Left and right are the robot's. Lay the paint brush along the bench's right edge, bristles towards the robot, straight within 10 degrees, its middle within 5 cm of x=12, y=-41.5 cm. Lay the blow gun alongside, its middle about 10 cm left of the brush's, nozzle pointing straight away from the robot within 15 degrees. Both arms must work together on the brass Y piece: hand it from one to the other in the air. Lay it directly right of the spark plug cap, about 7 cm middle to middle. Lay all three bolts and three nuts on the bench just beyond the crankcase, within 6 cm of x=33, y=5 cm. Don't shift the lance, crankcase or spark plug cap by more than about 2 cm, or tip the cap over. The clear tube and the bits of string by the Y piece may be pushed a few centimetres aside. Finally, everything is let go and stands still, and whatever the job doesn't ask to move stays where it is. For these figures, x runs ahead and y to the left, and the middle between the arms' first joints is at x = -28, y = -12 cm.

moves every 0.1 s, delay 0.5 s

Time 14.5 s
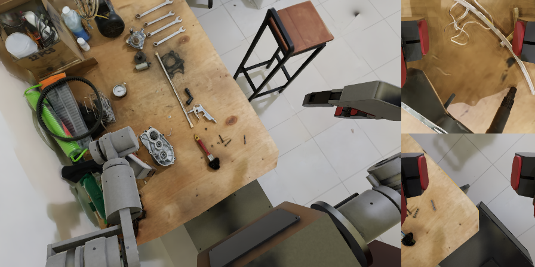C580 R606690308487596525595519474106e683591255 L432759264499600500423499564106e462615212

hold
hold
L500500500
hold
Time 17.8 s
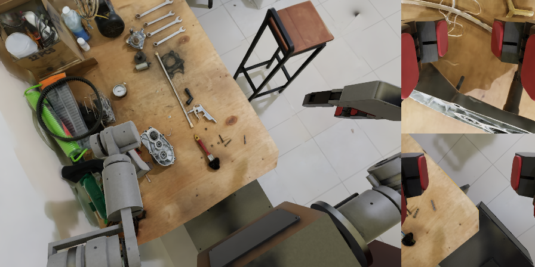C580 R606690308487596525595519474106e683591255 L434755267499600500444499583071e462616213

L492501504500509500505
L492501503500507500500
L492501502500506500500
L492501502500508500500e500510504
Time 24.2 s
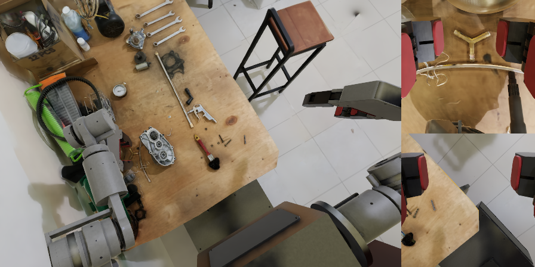C580 R606690308487596525595519474106e683591255 L417756274499600500496500600071e454629218

hold
hold
hold
L500500500500500500505
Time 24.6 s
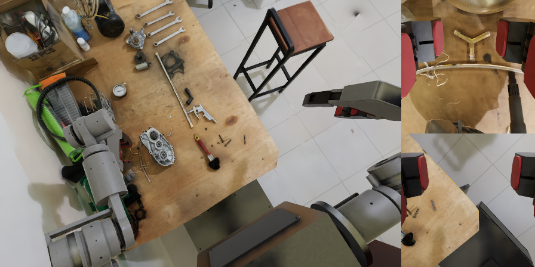C580 R606690308487596525595519474106e683591255 L417756274499600500496500600073e454629218

hold
hold
hold
L500500500500500500506
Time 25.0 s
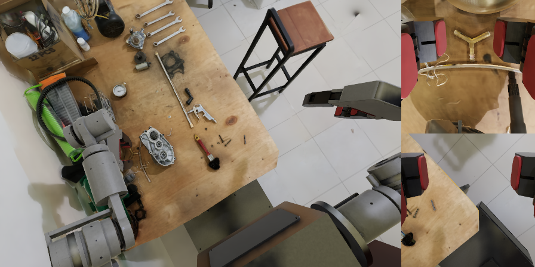C580 R606690308487596525595519474106e683591255 L417756274499600500496500600073e454629218

hold
hold
hold
hold
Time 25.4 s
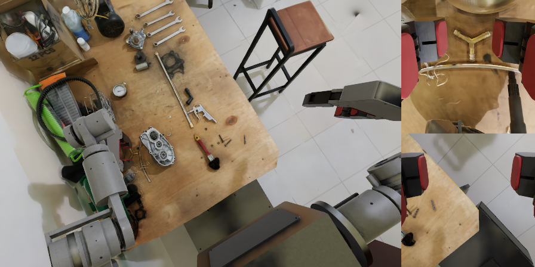C580 R606690308487596525595519474106e683591255 L417756274499600500496500600070e454629218

L500500500500500500505
hold
hold
hold
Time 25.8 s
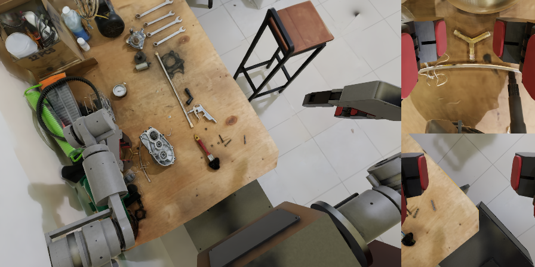C580 R606690308487596525595519474106e683591255 L417756274499600500496500600066e454629218

L500500500500500500505
hold
hold
hold
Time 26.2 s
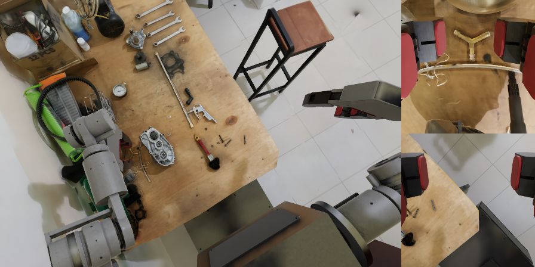C580 R606690308487596525595519474106e683591255 L417756274499600500496500600064e454629218

hold
hold
L500500500500500500505
hold
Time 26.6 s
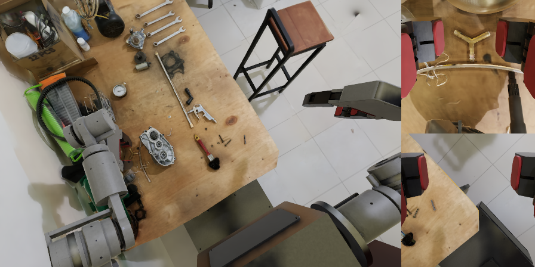C580 R606690308487596525595519474106e683591255 L417756274499600500496500600069e454629218

hold
hold
hold
L500501500500500500505
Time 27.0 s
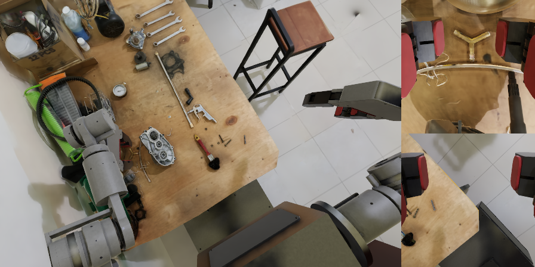C580 R606690308487596525595519474106e683591255 L417756274499600500496500600073e454629218

hold
hold
L500502500500501500500
L501503501500501500506
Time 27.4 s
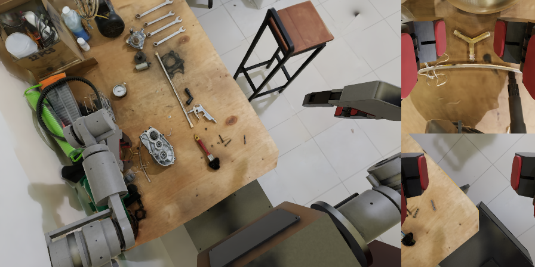C580 R606690308487596525595519474106e683591255 L417756274499600500496500600073e454629218

L500502501500501500505
L500502500
L500503500500501500500
L500503501
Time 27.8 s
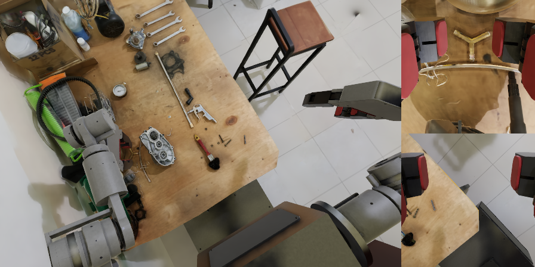C580 R606690308487596525595519474106e683591255 L417756274499600500496500600069e454630218

L500502501500501500505
L500502500
L500502500500501500500
L500502500
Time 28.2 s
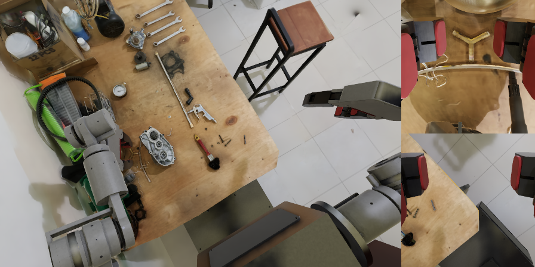C580 R606690308487596525595519474106e683591255 L417757274499600500498500600065e454630219

L500503500
L500503501500500500505
L499503500
L499502500
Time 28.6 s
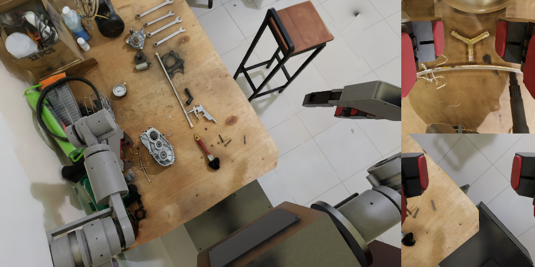C580 R606690308487596525595519474106e683591255 L417758274499600500499500600066e454631219

hold
L500502500
L500502500500500500506
L500502500
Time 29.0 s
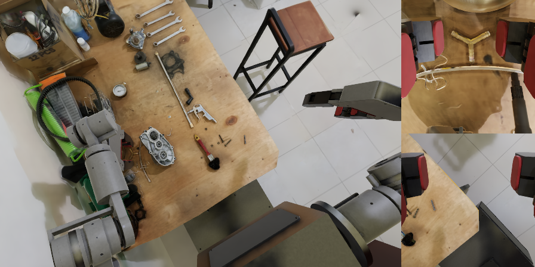C580 R606690308487596525595519474106e683591255 L418759274499600500500500600072e453631219

hold
L500502500
L500503500
L500502500500500500505
